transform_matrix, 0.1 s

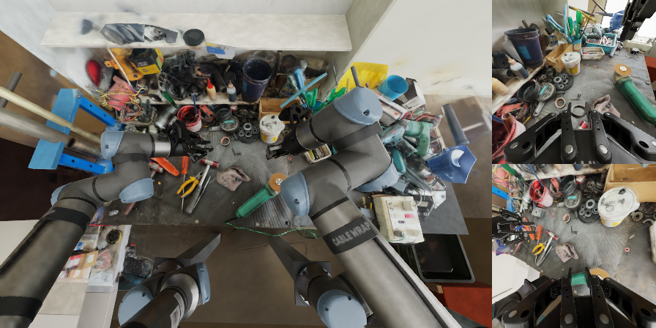R 480 -106 249, -1 39 -92, 27 -89 -38, 31. L 539 143 187, 29 -65 -71, -91 -41 0, 32. Camera 290 -16 786, 28 1 -96, 2 -100 0
right matrix: 0.964 0.266 -0.006 0.480 0.247 -0.886 0.393 -0.106 0.099 -0.380 -0.920 0.249; gripper: 0.031
left matrix: 0.290 -0.911 0.293 0.539 -0.643 -0.412 -0.646 0.143 0.709 -0.001 -0.705 0.187; gripper: 0.032

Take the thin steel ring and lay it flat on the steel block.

right matrix: 0.966 0.221 0.131 0.439 0.180 -0.947 0.265 -0.175 0.183 -0.233 -0.955 0.270; gripper: 0.057
left matrix: 0.315 -0.879 0.357 0.573 -0.595 -0.476 -0.648 0.248 0.739 -0.009 -0.673 0.172; gripper: 0.001
